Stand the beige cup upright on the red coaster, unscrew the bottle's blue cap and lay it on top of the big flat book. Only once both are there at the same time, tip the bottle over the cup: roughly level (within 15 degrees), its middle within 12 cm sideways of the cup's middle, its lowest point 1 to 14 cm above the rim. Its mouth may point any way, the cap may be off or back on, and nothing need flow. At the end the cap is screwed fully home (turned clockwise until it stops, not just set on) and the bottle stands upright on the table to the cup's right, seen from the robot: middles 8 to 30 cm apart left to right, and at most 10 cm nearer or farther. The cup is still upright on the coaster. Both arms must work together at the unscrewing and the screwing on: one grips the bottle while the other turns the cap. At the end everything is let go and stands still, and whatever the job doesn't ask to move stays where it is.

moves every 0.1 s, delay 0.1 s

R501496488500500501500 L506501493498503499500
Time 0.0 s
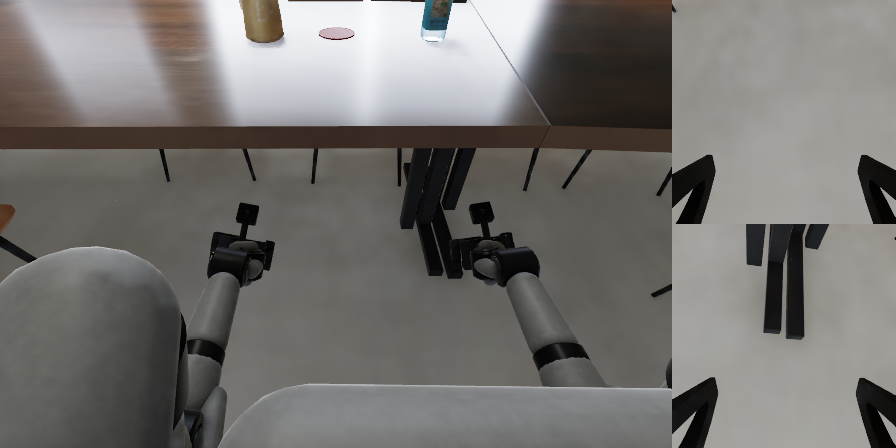C546 R585657382512567574598482501089e575604264 L445658384486566574597524497089e454603267

R501494475499500502500 L511498488497505498500
R504494465499501503500 L517499482495507497500
R506499459497501503500 L518502479494508496500
R504500458497500503500 L518502478494509497500
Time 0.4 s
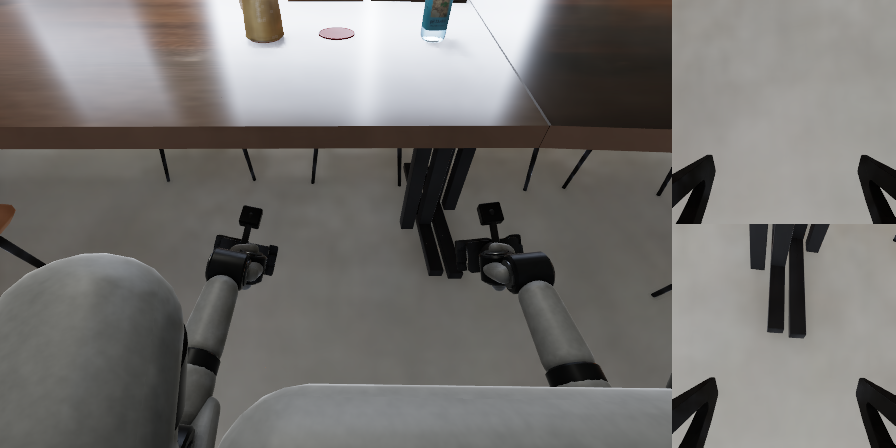C546 R585651373509566574599486500089e576606255 L450658378494571570597520488089e451603263

R503496461498500503500 L518501477494509498500
R502495462498500503500 L519501477493508497500
R501496461498500503500e497504464 L519501478493508497500
R501496461497500503500e496502464 L519501479494508498500
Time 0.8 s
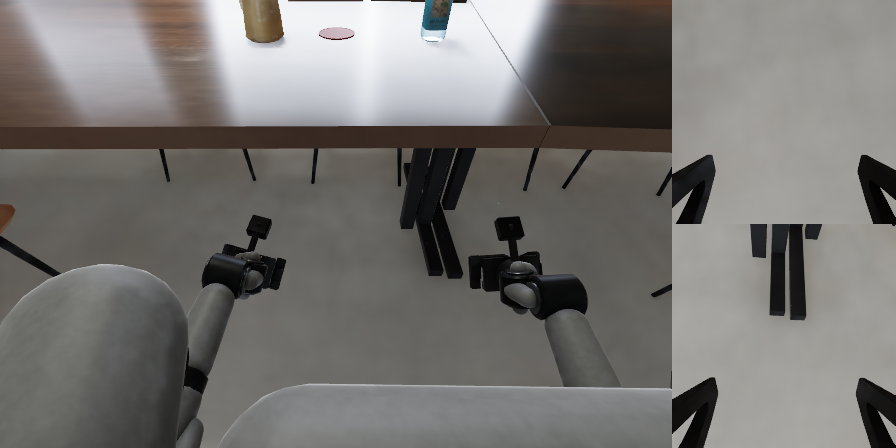C546 R587646357507567574600490499089e577607239 L458658368505578562596514475089e447603257

R502496460497500504500 L520501478494508499500
R501495461498500504500 L519501477493508499500
R501495461498500503500 L519501478493508499500
R499496461497500504500 L518500478493508499500
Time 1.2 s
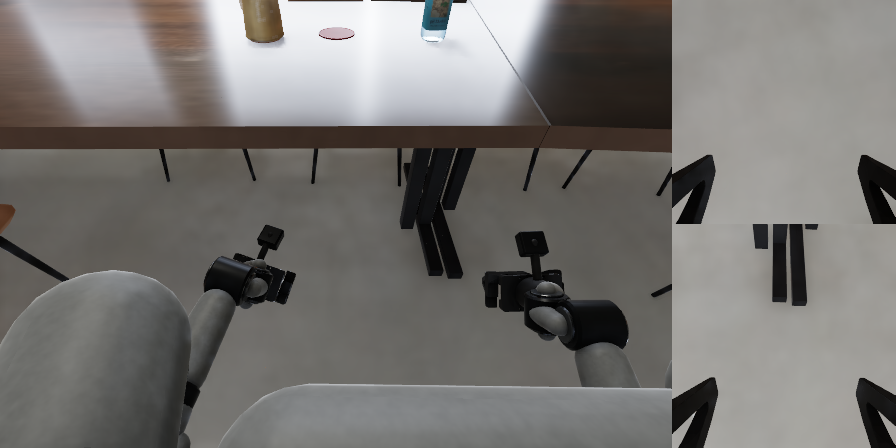C546 R588642345505568573600495498089e577606228 L464659360510583554593511465089e444602255

R501495462497500504500 L519500478493508499500
R500495462498500503500 L518500478493508500500
R502495462498500502500 L519501478493508500500
R502489475497498499500 L519490478494508500500
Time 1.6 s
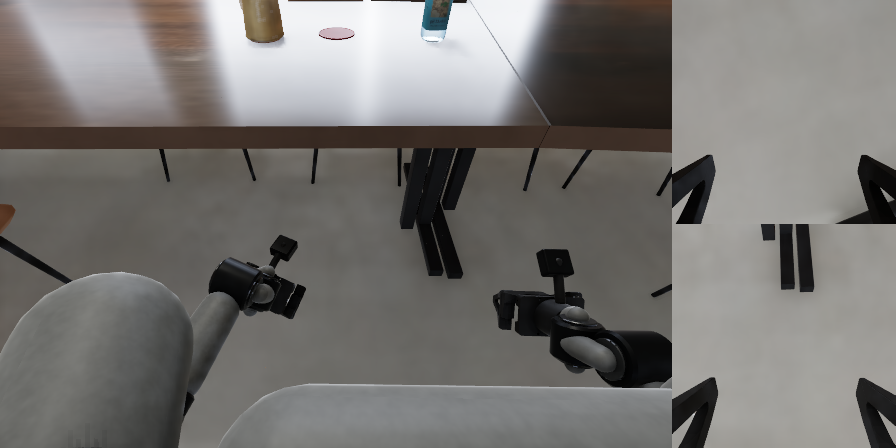C546 R589638331502569573600501496089e587597217 L472660349516589542588506454089e440598253

R499485487496498498500e525460497 L518480479494508500500
R497478495 L518471480494508501500
R498474497 L518470479494508502500
R497473497 L517467480494508502500
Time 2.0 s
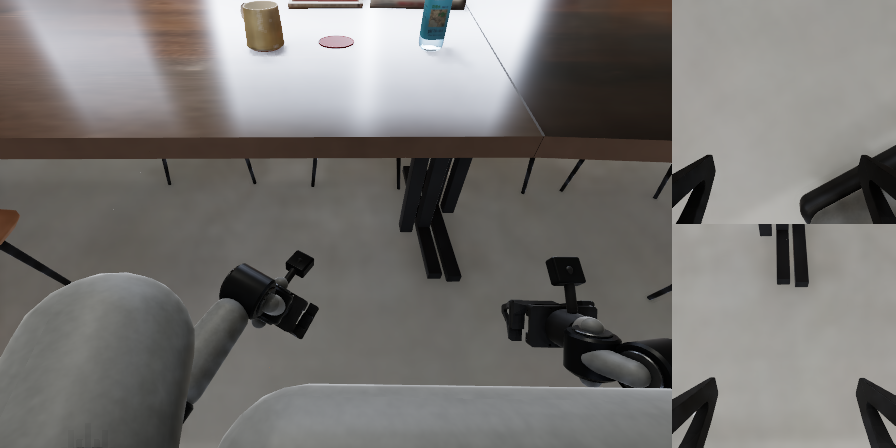C547 R588635332502570571600499497089e596588217 L478659341518593532584502446089e437595255

R498473497 L515466481494508502500
R497473497e495472497 L510462480495510503500
R498474497e493473497 L507459478495512504500
R498473498e492473496 L496455481495513504500
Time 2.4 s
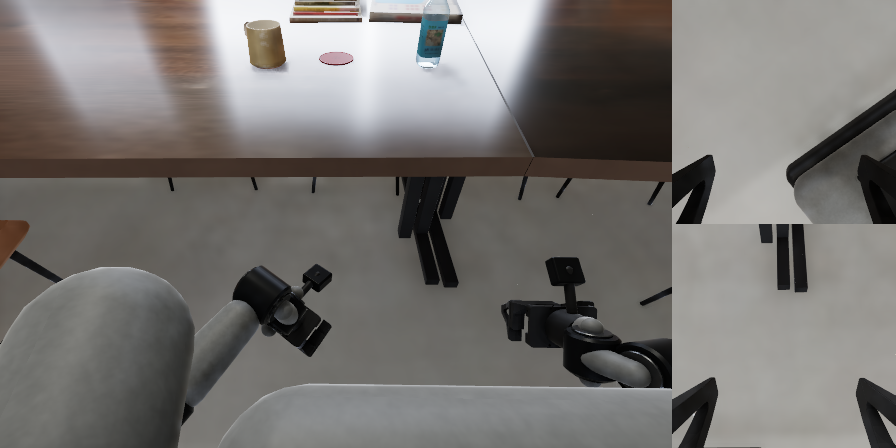C545 R589636332502570571600499499089e598589218 L483658330518596521577500436089e434591256

R497473498 L489451485496514504500e468434515
R496473498 L481449489498513504500e465427515
R497473498e493472497 L478448493499512503500
R498473498e493473497 L474449498500510503500
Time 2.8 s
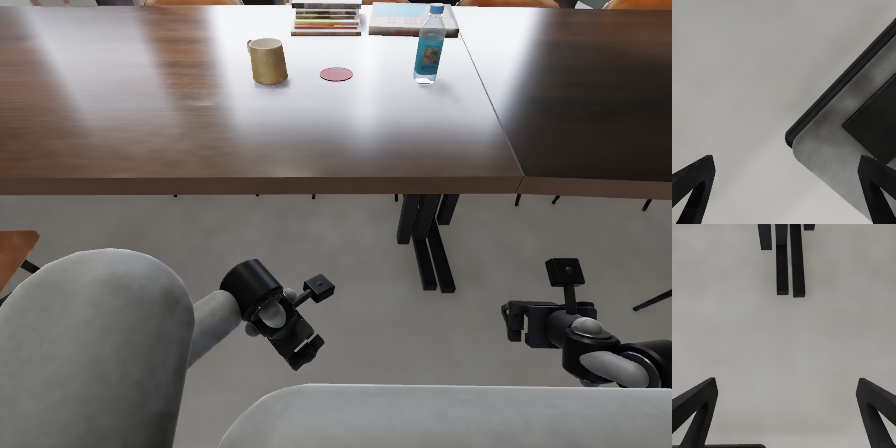C546 R589637330502570571600499498089e597590215 L476651322516598512563499422089e422578258

R497473498 L477450496499510502500
R496473498 L479450495500510502500
R497473498 L479450495500510502500e479418507
R497473498 L478451495499510501500e482415507
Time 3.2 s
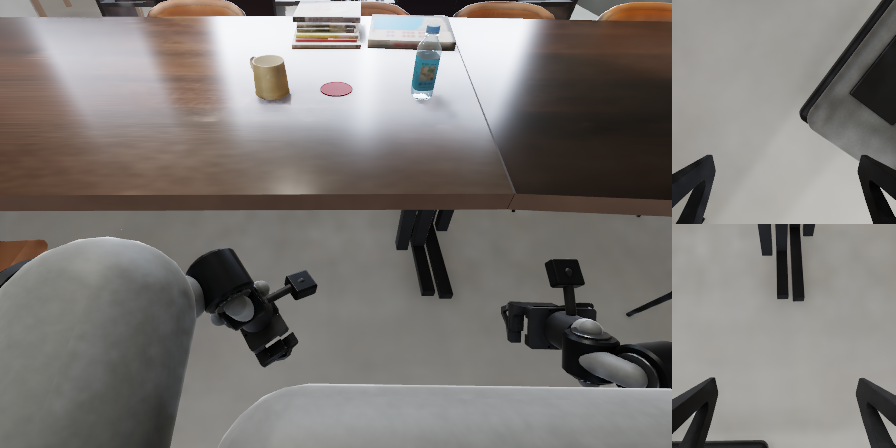C546 R586637324502570571600499498089e594590209 L468645313517598508553497415089e412564254

R498473498 L473449499501509503500
R498473498 L472448500501508503500
R498473498e520463504 L477449497500509502500
R497472498e520463504 L476449496500507502500
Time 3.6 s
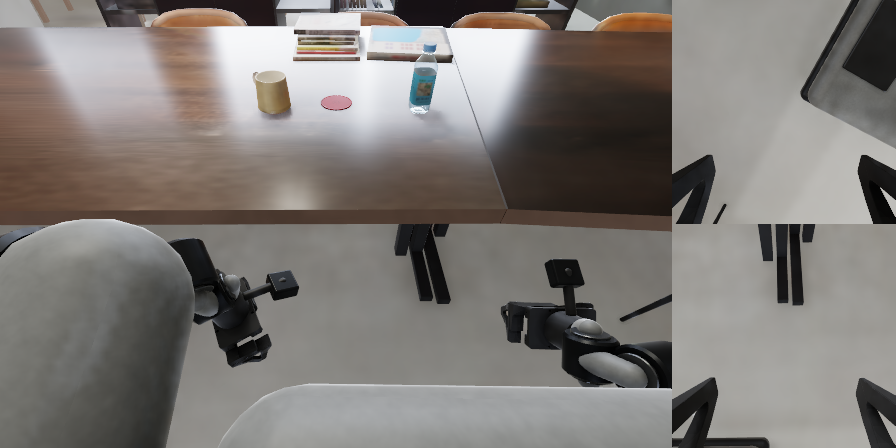C546 R585635327501570571600501497089e593587213 L458636316516599505542498409089e406542259

R501474498 L477450497501506501500
R499475497 L478450496501504501500
R499473498 L478448495501503501500
R500472498 L479448494501502500460
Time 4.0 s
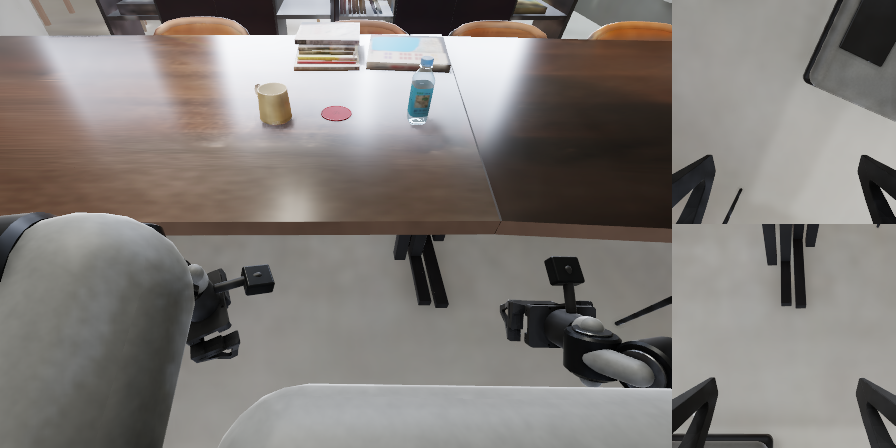C546 R590636327501571571600500499089e602587214 L453628313515599506537500407082e411525254

R500472499 L479448492500500500460
R499474498 L481452492500498500467
R499476499 L484455494501497500487e508448483
R499482498e501481499 L488464495501497500500e508463481
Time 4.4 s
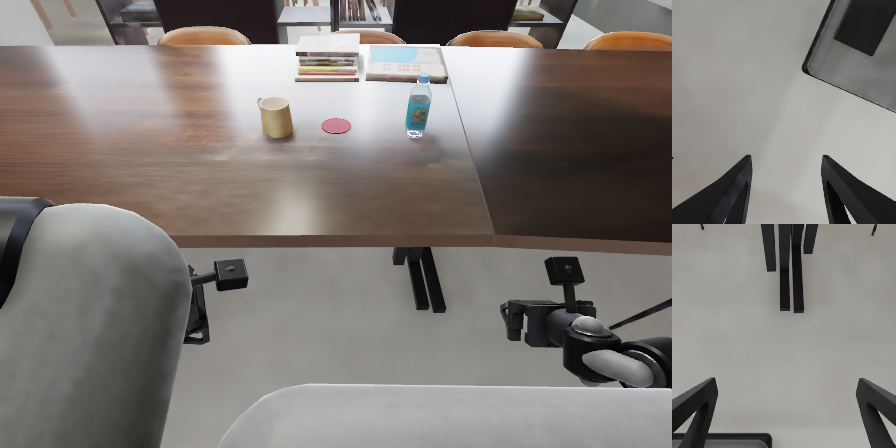C546 R586634327501570571600500499089e598586214 L443621307516599503541496409041e410511250

R499483498e497483497 L487462503503497500500
R499481498 L490458506505497498500
R499482498 L489463497502495499500
R497480507504495501500e514478504 L484470492501492499500
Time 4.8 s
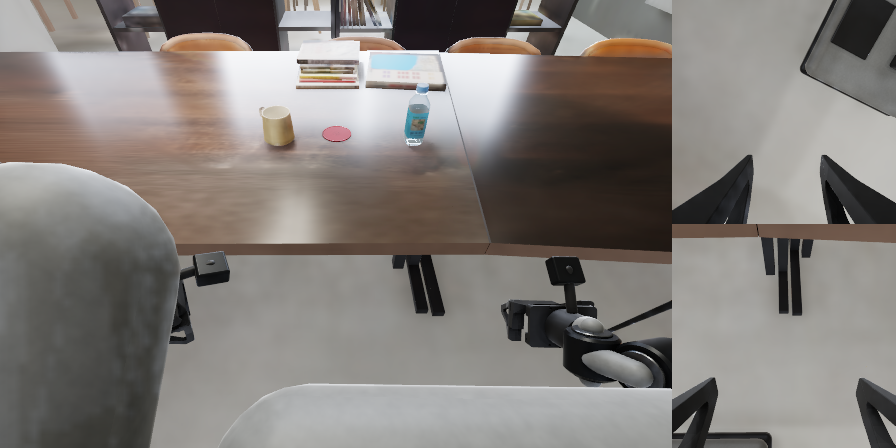C546 R588637327503570571600499497089e599589214 L440618308517598506544498410041e413508247

R494477516508491501500e518482506 L485473492502490498500e513476474
R493474521510488500500 L481475491503488499500e515480470
R491474523511487501500 L481472498505489499500
R490474522512485501500e504501503 L484472497504489498500
